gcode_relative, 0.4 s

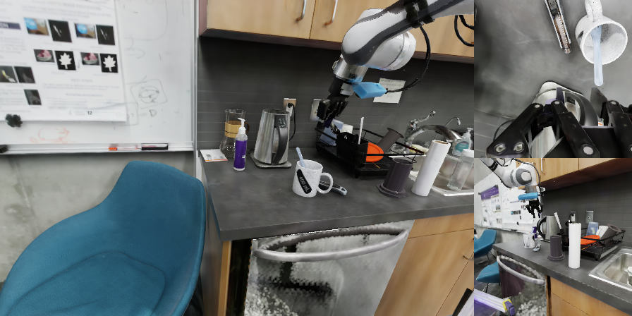R 574 -118 235, 25 0 -97, -5 100 -1, 41. Camera 109 584 408, 75 -55 -38, -57 -82 7

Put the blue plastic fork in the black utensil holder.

G91 G1 X7.3 Y27.6 Z-11.3 A0.8 B4.2 C-0.5 S40.3
